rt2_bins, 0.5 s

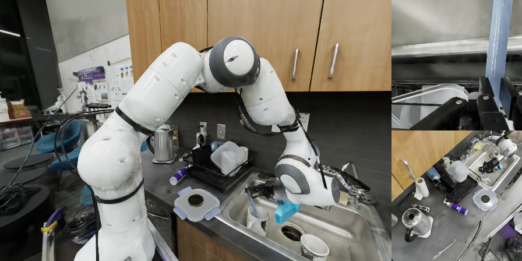R 517 -80 188, 15 86 -49, -98 17 0, 15. Camera -97 -399 638, 65 72 -24, 74 -67 -1

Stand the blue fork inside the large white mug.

0 127 124 111 128 128 128 255
